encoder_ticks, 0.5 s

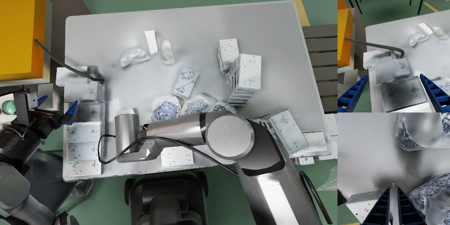R joints -90 -12 98 -79 96 -73 101, 281 29 35, -2 -15 -99, 98 -17 0, 12. L joints -7 19 29 -125 -135 -81 -68, 439 324 206, 78 -19 -59, -25 -97 -2, 101. Camera 267 -23 754, 18 -3 -98, -9 -100 1
1021,1911,3158,1144,3145,1223,3199,12,1971,2261,2377,623,508,1125,1271,101

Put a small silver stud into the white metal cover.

1036,1924,3171,1166,3152,1231,3199,10,1971,2261,2377,623,508,1125,1271,101
